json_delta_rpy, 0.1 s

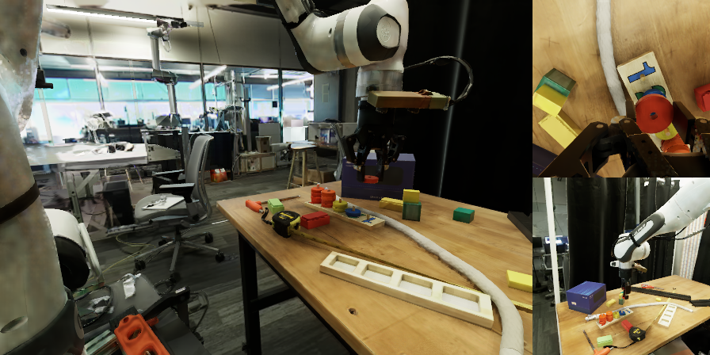R 608 -12 113, -2 2 -100, -84 54 3, 36. Camera 63 -302 246, 62 75 -22, 76 -65 -3

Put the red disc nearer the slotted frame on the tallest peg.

{"arm": {"position": {"x": 0.2, "y": 8.4, "z": 0.1}, "rotation": {"roll": 0.0, "pitch": 0.0, "yaw": 1.1}, "grip": 0.00}}
